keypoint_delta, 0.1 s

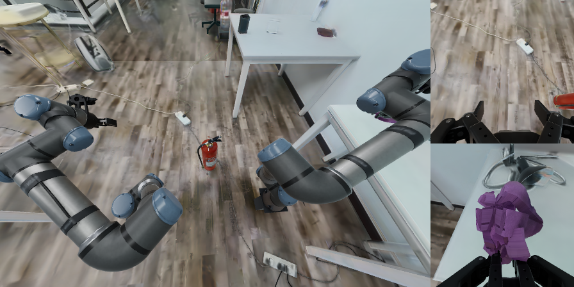R 787 436 442, 56 82 13, 24 0 -97, 19. L -553 563 439, -7 88 48, 99 2 11, 88. Camera 1287, 3 86 52, 100 -3 0

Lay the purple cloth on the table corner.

R505509501497505481488505517
